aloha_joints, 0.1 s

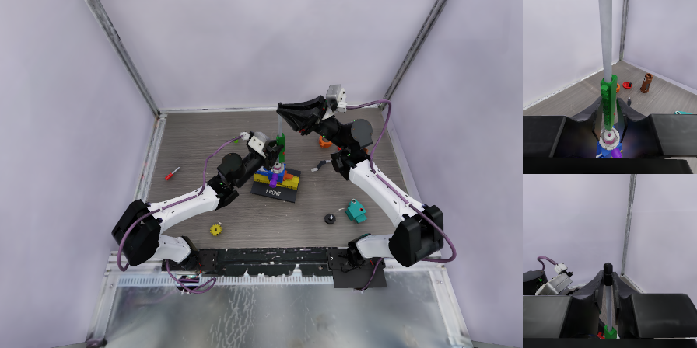R joints 24 77 63 47 -38 18, 316 -37 457, 34 83 43, 91 -41 6, 14. L joints -48 78 47 39 -4 1, 313 -24 296, 72 -69 12, -69 -72 0, 23. Camera -164 11 956, 49 2 -87, -1 -100 -3
[-0.841, 1.369, 0.816, 0.678, -0.072, 0.015, 0.26, 0.422, 1.337, 1.094, 0.819, -0.664, 0.312, 0.16]

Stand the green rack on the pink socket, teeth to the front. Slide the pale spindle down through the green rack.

[-0.842, 1.367, 0.820, 0.673, -0.083, 0.013, 0.26, 0.422, 1.333, 1.094, 0.826, -0.661, 0.310, 0.00]
